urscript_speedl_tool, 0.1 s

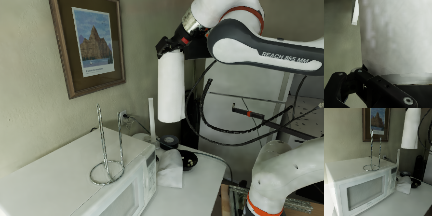R 24 59 684, -42 57 71, -85 1 -52, 86. Camera 790, 0 37 93, 100 0 0

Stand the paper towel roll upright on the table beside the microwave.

speedl(in_tool([0.051, -0.061, 0.039, 0.18, 0.04, 0.12]), a=5)
rq_move(124)
